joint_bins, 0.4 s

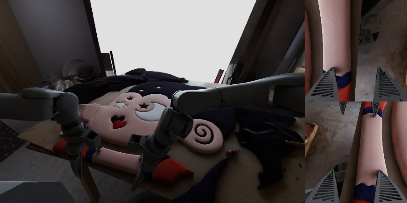R joints -5 -35 -97 -127 98 -59 -27, 78 88 33, 9 38 -92, 99 -17 2, 119. L joints -28 85 137 -132 3 31 -65, 125 318 31, 2 -1 -100, -96 27 -2, 119. Base. Camera -230 23 570, 86 0 -50, 0 -100 0

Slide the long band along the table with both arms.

129 128 129 127 129 127 129 253 128 128 128 128 128 129 128 252 128 128 128
